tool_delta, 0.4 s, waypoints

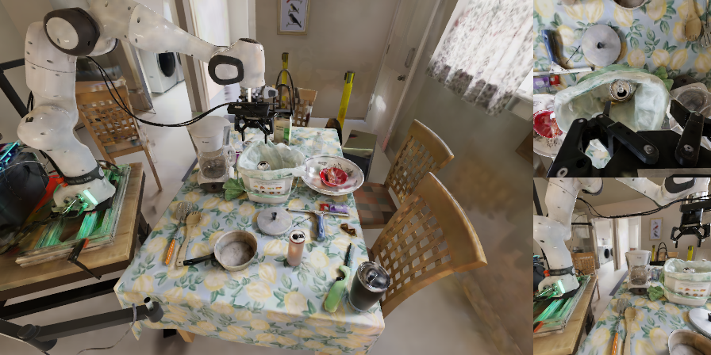R -47 437 782, 1 100 -2, -98 1 22, 87. Camera 778, 0 62 79, 100 0 0

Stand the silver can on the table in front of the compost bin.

R491471518499499490501
